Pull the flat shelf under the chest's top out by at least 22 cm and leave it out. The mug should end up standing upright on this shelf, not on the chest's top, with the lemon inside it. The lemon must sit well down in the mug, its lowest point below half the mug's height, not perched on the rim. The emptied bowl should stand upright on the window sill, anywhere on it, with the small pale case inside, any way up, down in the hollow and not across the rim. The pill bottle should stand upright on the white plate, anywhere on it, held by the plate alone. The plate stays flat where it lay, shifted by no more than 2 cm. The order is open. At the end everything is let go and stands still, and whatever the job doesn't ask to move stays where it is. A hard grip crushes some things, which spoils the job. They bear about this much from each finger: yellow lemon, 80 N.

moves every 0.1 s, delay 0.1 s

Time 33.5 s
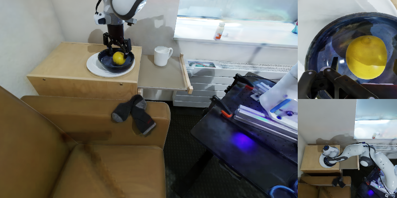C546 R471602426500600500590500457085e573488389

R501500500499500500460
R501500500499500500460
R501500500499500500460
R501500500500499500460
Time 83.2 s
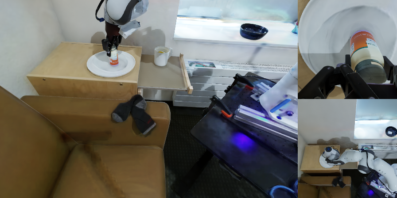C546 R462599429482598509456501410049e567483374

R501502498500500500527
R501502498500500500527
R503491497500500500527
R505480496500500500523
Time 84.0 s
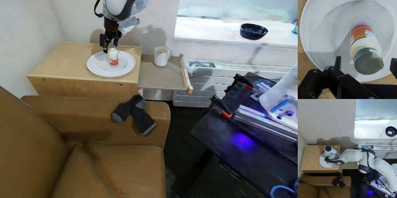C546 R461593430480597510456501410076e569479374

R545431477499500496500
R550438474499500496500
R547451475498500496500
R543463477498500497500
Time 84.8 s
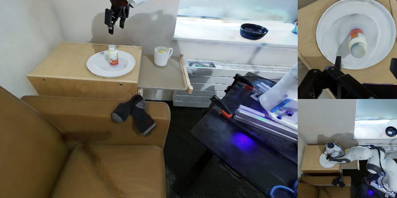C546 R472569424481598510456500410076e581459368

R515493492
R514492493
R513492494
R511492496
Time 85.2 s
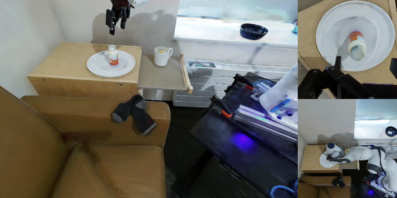C546 R473569423482598510457501410076e582458368

R508495497
R504498499
hold
R498503501
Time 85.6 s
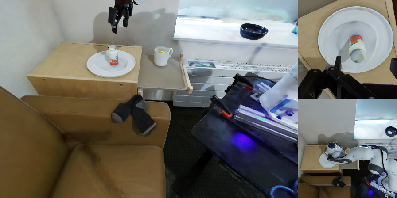C546 R476566422483598510456501410076e584455366

R497503501
R496502501
R496502501
R496502501
R496502501
R496502501
R496502501
R496502501
R495501501
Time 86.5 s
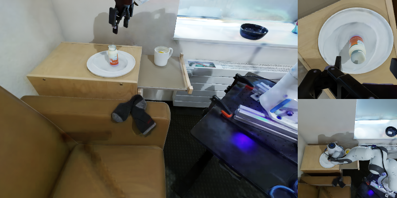C546 R477567422483598509456501410076e584455366

R495500501
R496499501
R497499501
hold
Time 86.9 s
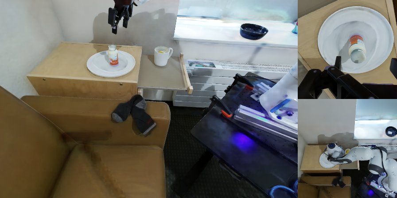C546 R476567422483598510456501410076e583456366

hold
hold
hold
hold
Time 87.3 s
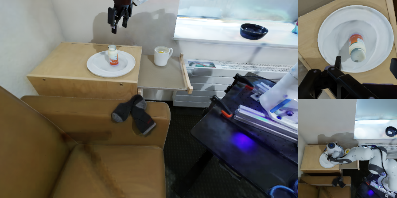C546 R475567422483598510456501410076e583456366

hold
hold
hold
hold
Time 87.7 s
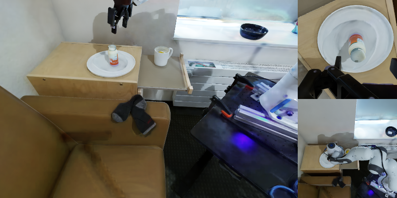C546 R475567422483598509456501410076e583456366

hold
hold
hold
hold
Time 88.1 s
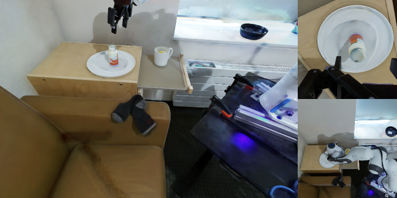C546 R475567422483598509456501410076e583456366

hold
hold
hold
hold
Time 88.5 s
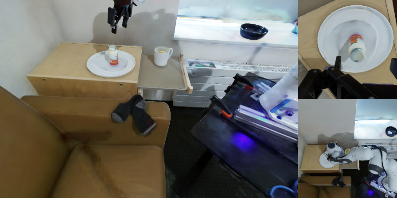C546 R475567422483598509456501410076e583456366

done
